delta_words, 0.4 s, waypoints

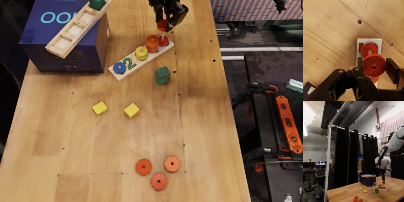R 38 463 481, 0 100 1, 63 0 -78, 37. Camera 552, 0 89 45, 100 0 0

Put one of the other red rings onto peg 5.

R right 1 down 4 near 2 tipnear 1 ccw 1 close 36
